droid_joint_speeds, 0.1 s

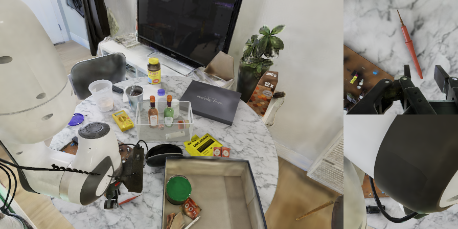R joints -52 19 11 -159 -64 177 -108, 284 -145 56, -1 0 -100, -77 -64 1, 40. Camera 133 -471 745, 60 42 -68, 59 -80 3

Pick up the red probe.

[0.00, 0.01, 0.00, 0.01, -0.05, -0.01, 0.05, 0.55]
